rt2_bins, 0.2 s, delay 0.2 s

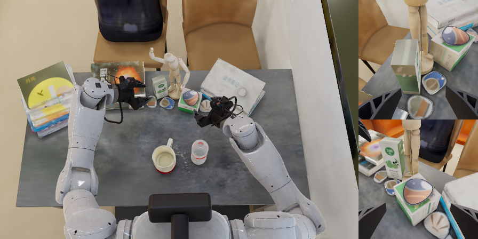R 482 -92 146, 66 48 -58, 59 -81 0, 80. L 553 139 130, 33 -66 -67, -90 -44 -1, 66. Camera 13 -9 1305, 34 1 -94, -1 -100 -2

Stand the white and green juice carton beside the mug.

0 128 128 128 128 128 128 26 131 129 128 128 128 128 67
